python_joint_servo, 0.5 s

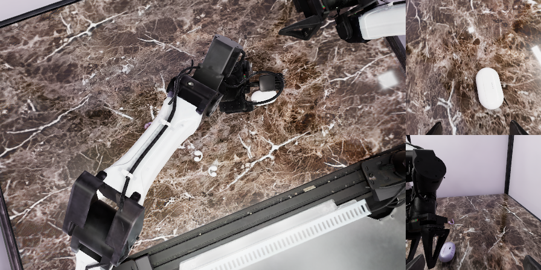R joints 9 123 62 78 -80 18, 419 -197 188, 9 99 5, 100 -9 -2, 95. L joints -52 133 109 -29 23 51, 307 -105 88, 2 -68 -74, -93 26 -26, 64. Camera 126 91 766, 17 -7 -98, -37 -93 0
right.servo_j([0.155, 2.153, 1.078, 1.365, -1.403, 0.308])
right.gripper.move(0.095)
left.servo_j([-0.914, 2.323, 1.896, -0.501, 0.405, 0.894])
left.gripper.move(0.064)

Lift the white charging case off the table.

left.servo_j([-0.945, 2.499, 2.221, -0.829, 0.389, 0.659])
left.gripper.move(0.065)
